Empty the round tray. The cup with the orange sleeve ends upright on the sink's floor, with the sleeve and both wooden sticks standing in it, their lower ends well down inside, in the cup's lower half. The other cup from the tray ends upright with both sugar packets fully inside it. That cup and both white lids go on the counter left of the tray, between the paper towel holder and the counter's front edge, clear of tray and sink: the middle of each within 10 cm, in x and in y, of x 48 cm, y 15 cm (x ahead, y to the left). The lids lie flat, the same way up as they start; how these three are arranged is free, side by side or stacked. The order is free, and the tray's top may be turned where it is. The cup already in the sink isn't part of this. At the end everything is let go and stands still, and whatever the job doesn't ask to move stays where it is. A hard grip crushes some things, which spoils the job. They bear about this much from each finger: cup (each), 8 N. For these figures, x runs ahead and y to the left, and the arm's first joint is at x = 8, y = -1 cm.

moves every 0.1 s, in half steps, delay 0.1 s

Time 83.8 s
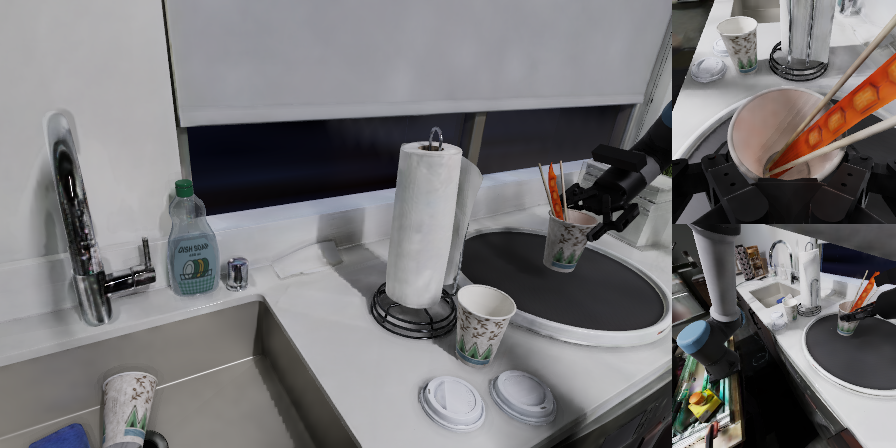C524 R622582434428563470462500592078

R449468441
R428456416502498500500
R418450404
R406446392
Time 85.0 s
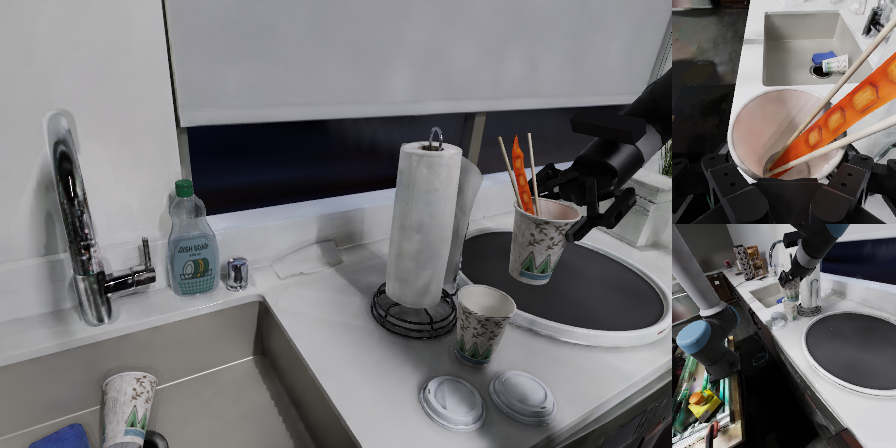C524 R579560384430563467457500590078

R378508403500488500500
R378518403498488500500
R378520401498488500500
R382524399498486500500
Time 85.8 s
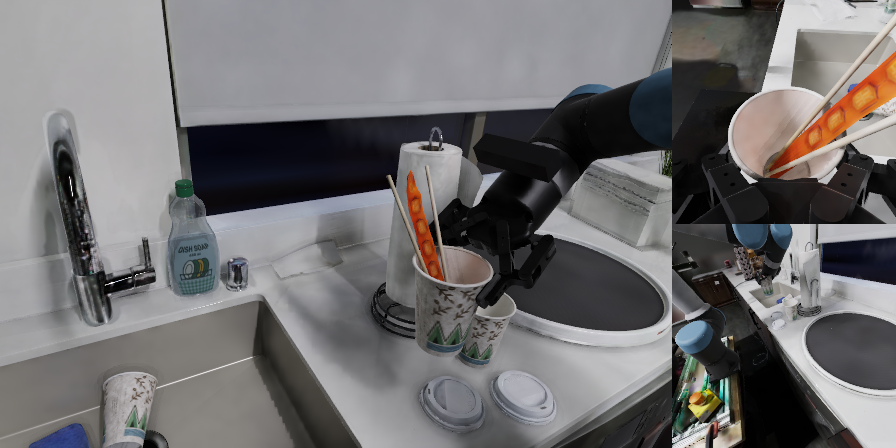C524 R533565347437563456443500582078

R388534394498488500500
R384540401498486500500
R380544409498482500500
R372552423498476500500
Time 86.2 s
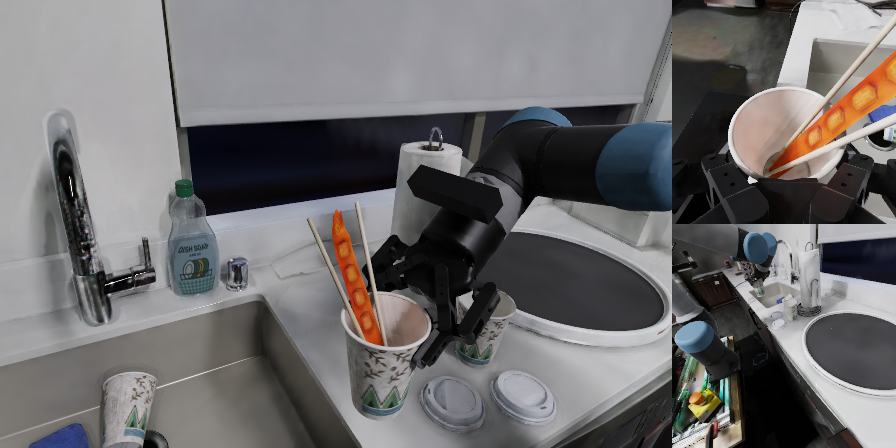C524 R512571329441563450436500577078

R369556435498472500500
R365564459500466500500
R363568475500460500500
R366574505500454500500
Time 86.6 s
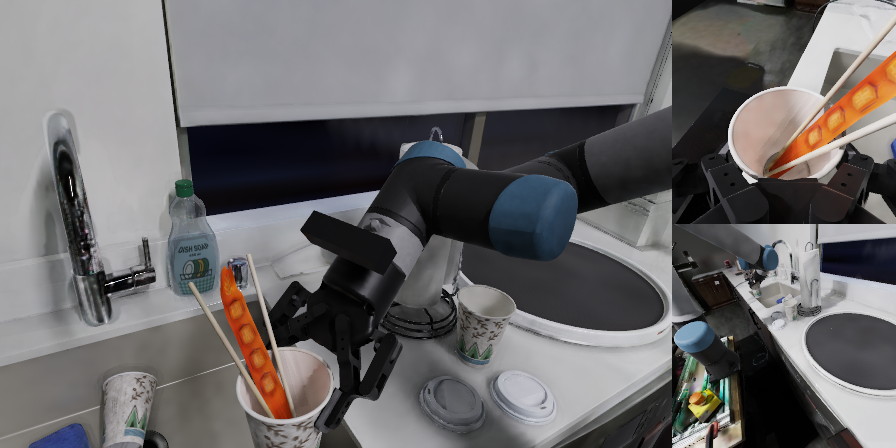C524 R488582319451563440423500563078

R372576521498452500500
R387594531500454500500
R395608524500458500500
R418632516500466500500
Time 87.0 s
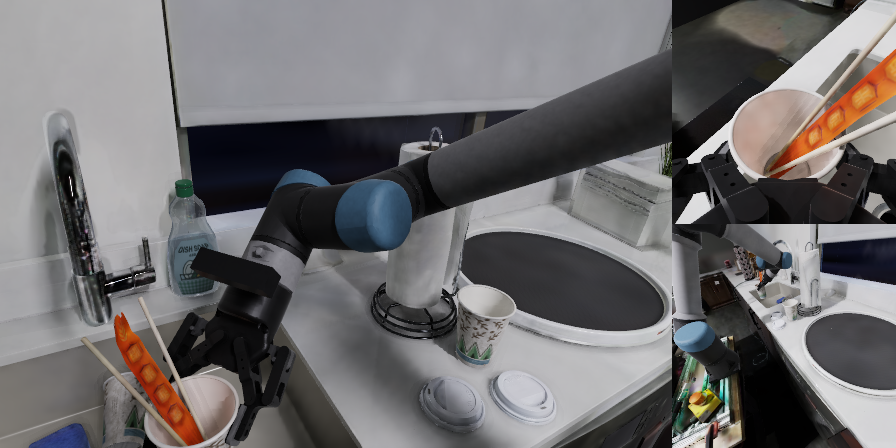C524 R466596323470563428408500538078

R436642511498474500500
R468646505498486500500
R482642500500494500500
R498618494
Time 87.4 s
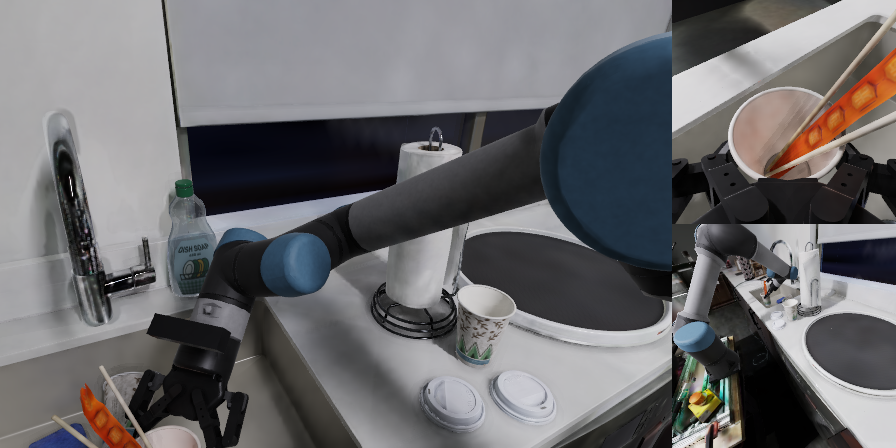C524 R455621326481563425403500525078

R500600494
R504568494
R504552494
R504534496
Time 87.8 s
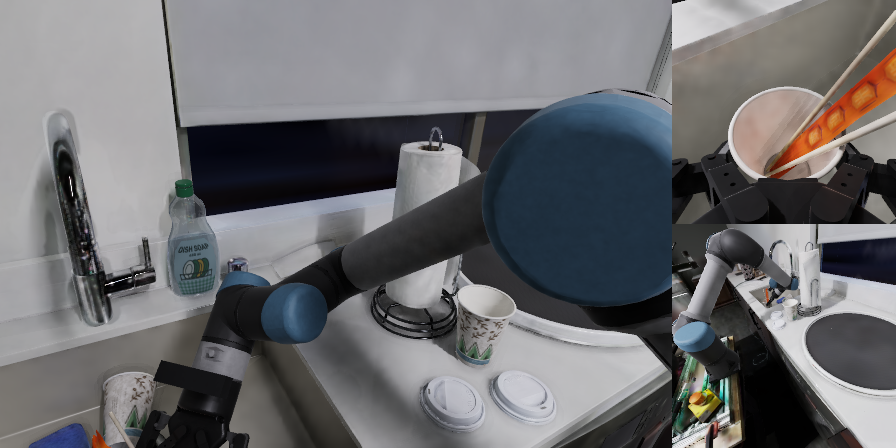C524 R455637326481563425403499525078

R504530500
R504520500500500498507
R502512500500500500507
R500506498500500500507
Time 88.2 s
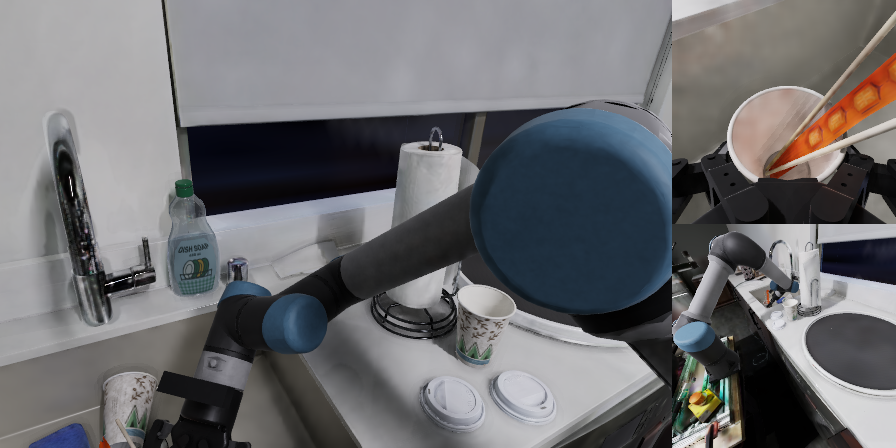C524 R455641326481563425403500525081

R500504496
R502506496
R502506496
R502504498
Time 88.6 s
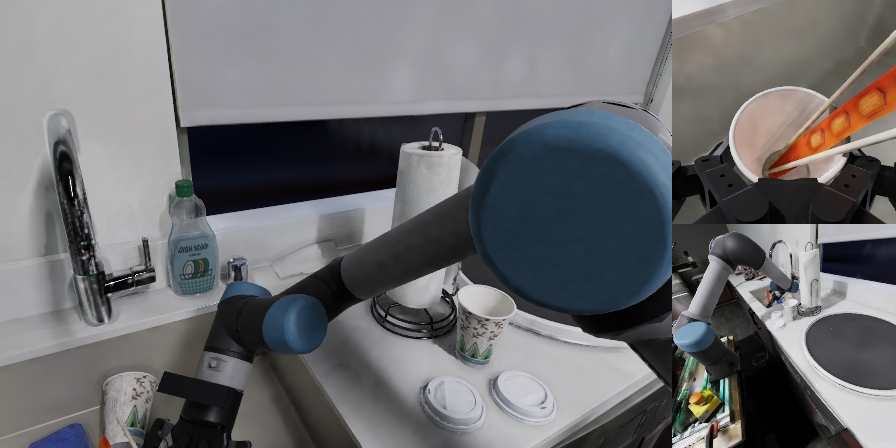C524 R455641326481563425403500525085

hold
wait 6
R502500508
R504498518
R509500540
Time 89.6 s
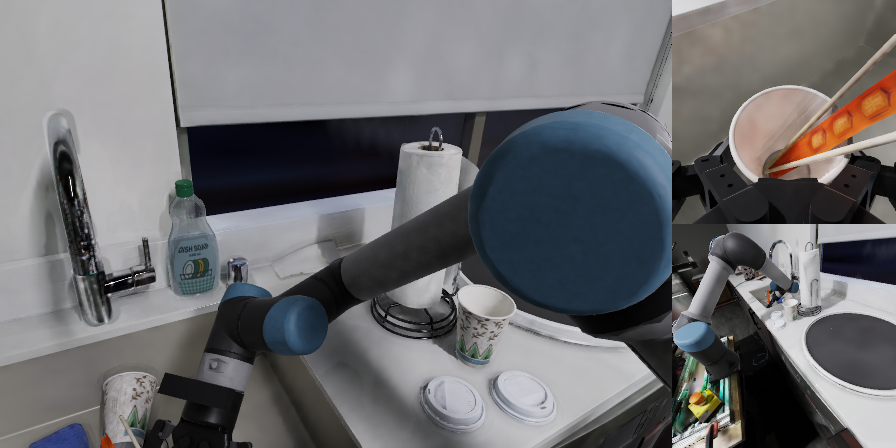C524 R456641326481563425403500525085

R513502556
R516484574
R516464582502498500500
R509416562506498498500
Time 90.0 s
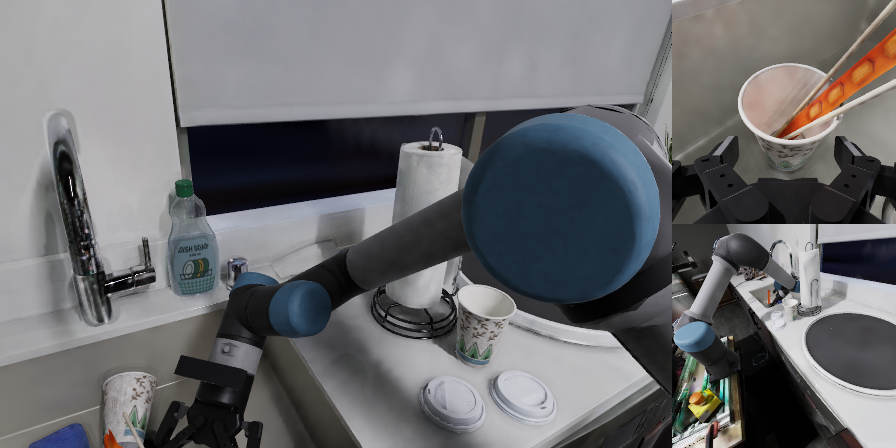C524 R458641336481563425403500524085

R503380540508498500500
R500362518504500500500
R500374514498500502500
R500406510496502502500
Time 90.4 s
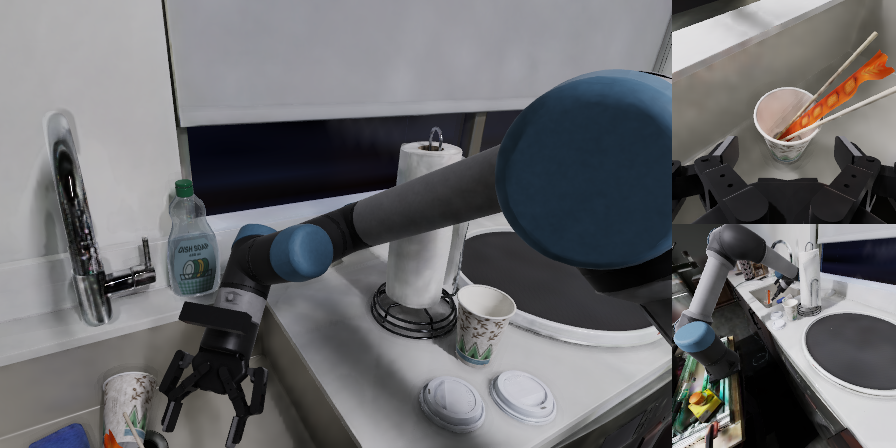C524 R460625342483565426403501523085

R500430508
R498462508
R498476506
R498488506
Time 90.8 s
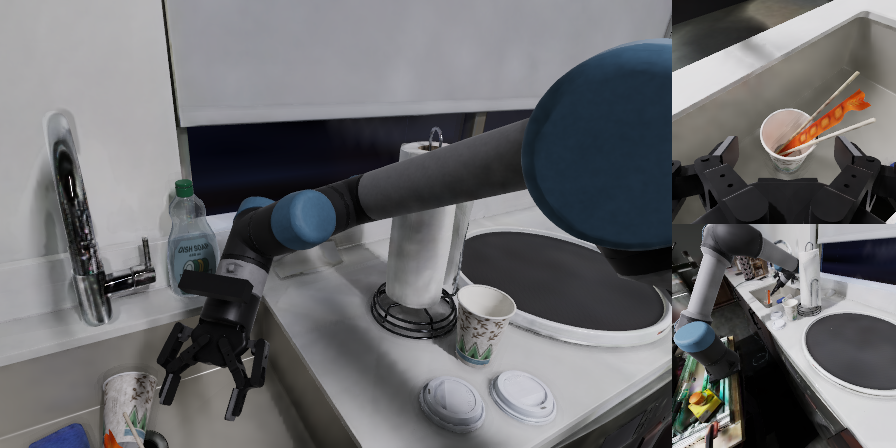C524 R460612342482563424403501524085

R498490506
R498490506
R498490506
R500494504
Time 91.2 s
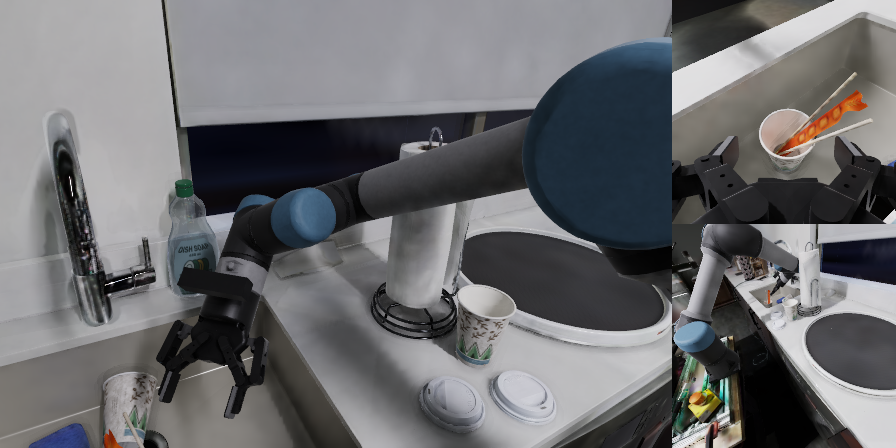C524 R460612342482563425403501524085

R500496502
hold
hold
hold
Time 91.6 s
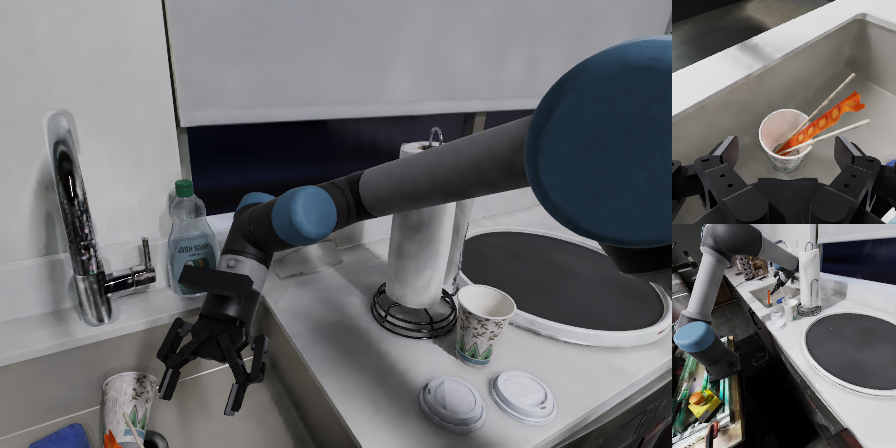C524 R460611343482563425403501524085

hold
hold
hold
hold
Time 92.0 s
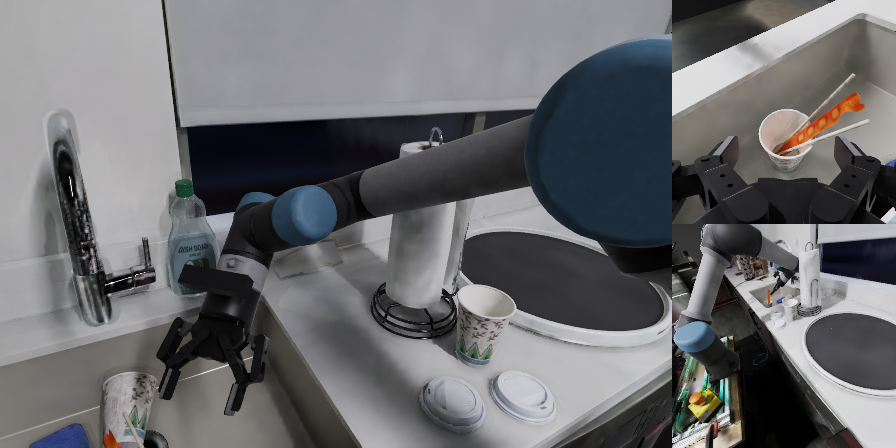C524 R460611343482563425403501524085

hold
hold
hold
hold
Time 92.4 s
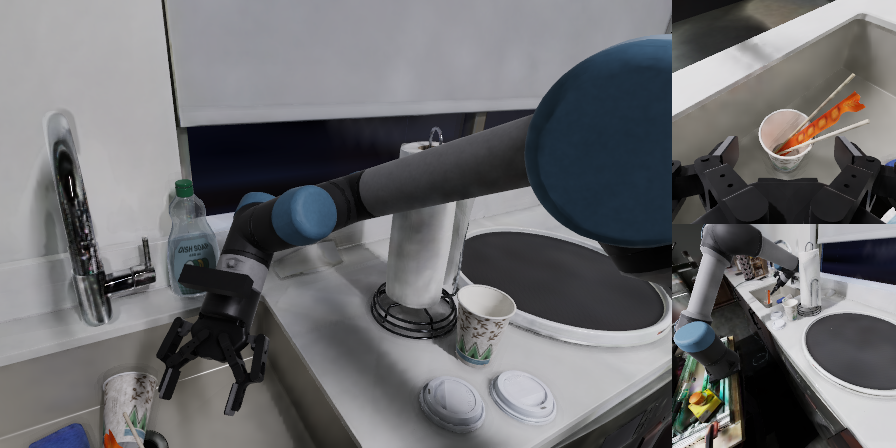C524 R460611343482563425403500524085

hold
hold
hold
hold
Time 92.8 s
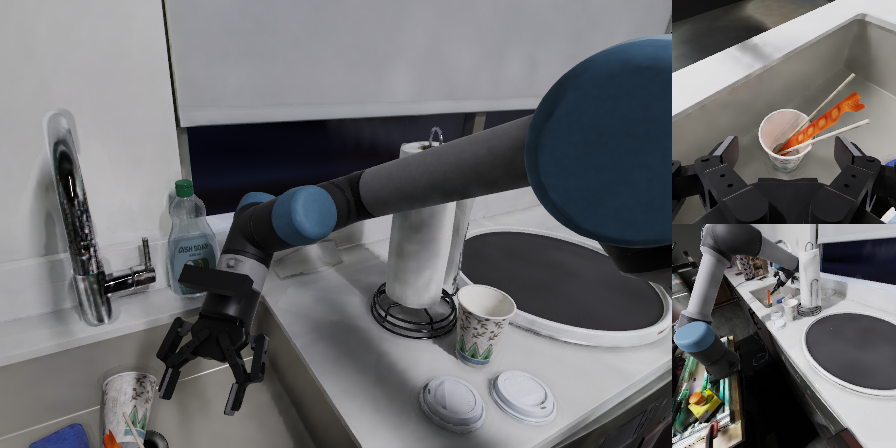C524 R460611343482563425403500524085

done
